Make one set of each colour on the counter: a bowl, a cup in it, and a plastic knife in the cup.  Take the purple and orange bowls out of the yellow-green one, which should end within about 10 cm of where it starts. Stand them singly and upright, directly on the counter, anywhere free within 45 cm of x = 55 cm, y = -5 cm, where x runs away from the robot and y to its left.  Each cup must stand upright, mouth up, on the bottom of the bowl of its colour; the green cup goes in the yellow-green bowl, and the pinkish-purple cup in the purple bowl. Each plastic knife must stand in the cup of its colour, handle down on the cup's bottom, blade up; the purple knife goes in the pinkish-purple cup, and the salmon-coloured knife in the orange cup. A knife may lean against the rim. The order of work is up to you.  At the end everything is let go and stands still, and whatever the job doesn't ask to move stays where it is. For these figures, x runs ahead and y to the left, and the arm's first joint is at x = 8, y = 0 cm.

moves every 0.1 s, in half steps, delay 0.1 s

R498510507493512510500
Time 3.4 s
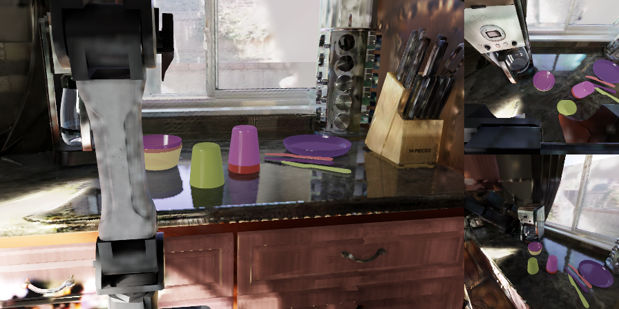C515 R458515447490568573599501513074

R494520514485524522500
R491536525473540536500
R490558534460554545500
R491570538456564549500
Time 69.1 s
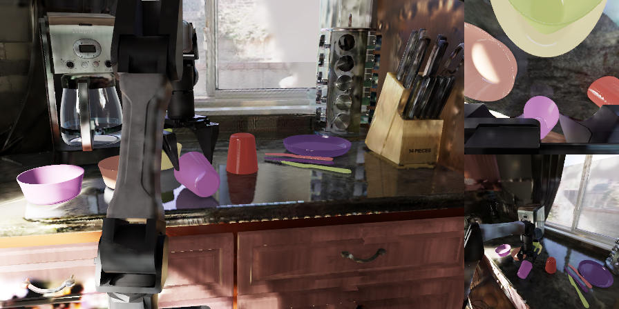C515 R482560450502600495581501559075

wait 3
R502500493
R505500485
R507500478
R508500468
R507496472
R506488483506500500500
R506484489508500500495
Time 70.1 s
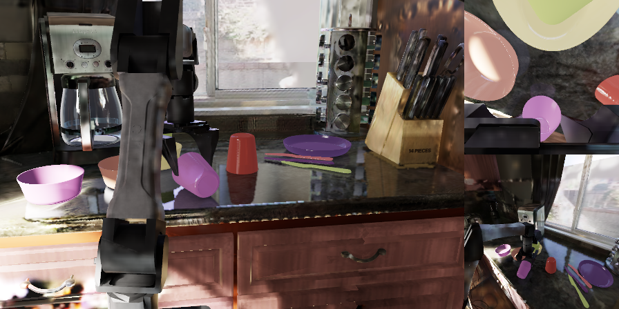C515 R482562447502600491581504559075

R506486489508500500495
R508486488506500500490
R508486488506500500495
R506488492504500502495
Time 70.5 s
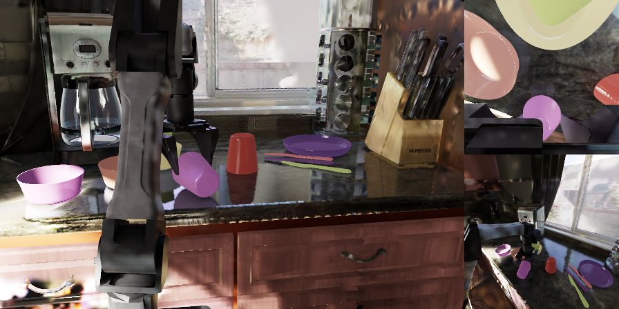C515 R482561446502600493581502559072

R504468496517500509495
R500448500529500520505
R498404504542498519500
R491372508548496513500
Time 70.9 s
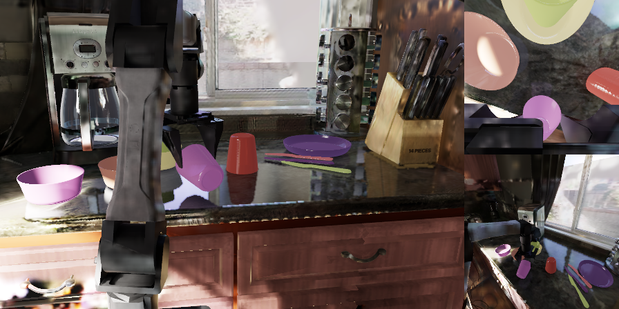C515 R484555445499600503582499558072

R462360506549492503500
R436354499553492495500
R402370479551492491500
R384386466553494489500
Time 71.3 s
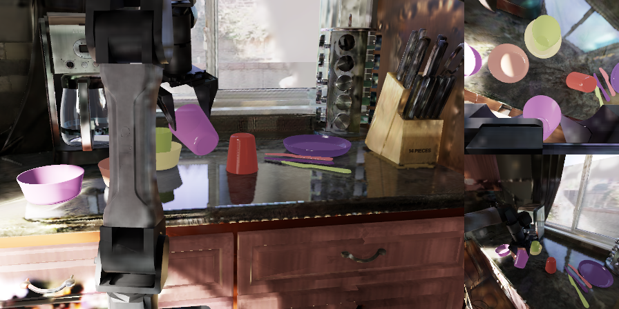C515 R479534444498595531579483559072

R372420468558500498500
R370458468558506504500
R372504488553510516500
R375530504547512524500
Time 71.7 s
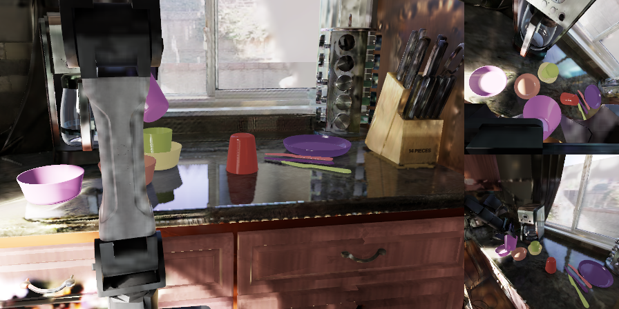C515 R454518441491575566573460555072

R389552507540514531500
R397560503535512535500
R406564489530510538500
R412564481527508541500
